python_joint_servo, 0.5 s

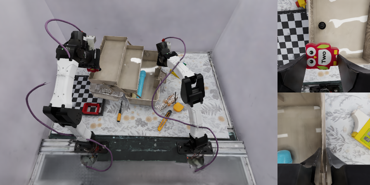R joints 20 130 116 -35 15 24, 551 -132 110, 68 -3 -73, -13 -99 -8, 10. L joints -6 96 117 -76 0 1, 362 271 306, 59 -5 -81, -9 -100 -1, 60. Camera -190 -3 947, 52 3 -86, 1 -100 -2
right.servo_j([0.355, 2.274, 2.024, -0.617, 0.263, 0.424])
right.gripper.move(0.010)
left.servo_j([-0.099, 1.668, 2.050, -1.328, -0.007, 0.009])
left.gripper.move(0.060)

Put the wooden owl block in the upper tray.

right.servo_j([0.338, 2.282, 2.016, -0.657, 0.352, 0.412])
right.gripper.move(0.000)
left.servo_j([-0.246, 1.761, 2.095, -1.250, -0.062, -0.078])
left.gripper.move(0.019)
